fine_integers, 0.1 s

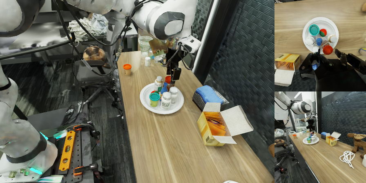R 635 124 112, 1 0 -100, 16 99 0, 62. Camera 341 -361 549, 19 69 -69, 97 -26 0
63471,12357,11156,2552,31194,-59,6154

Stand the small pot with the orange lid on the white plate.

62431,13890,15226,2529,31324,21,6197
